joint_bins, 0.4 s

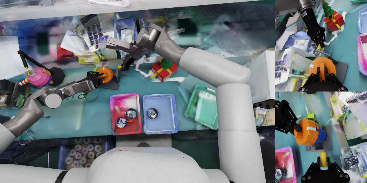R joints 88 5 -110 -55 69 35 43, 479 113 117, -7 52 -85, 97 -14 -17, 18. L joints -80 85 115 -113 -29 -12 -10, 419 212 144, 56 -67 -49, -80 -30 -51, 12. Camera 138 3 855, 27 4 -96, 1 -100 -4

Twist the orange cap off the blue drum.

128 128 128 128 128 128 128 0 127 132 127 125 128 129 126 0
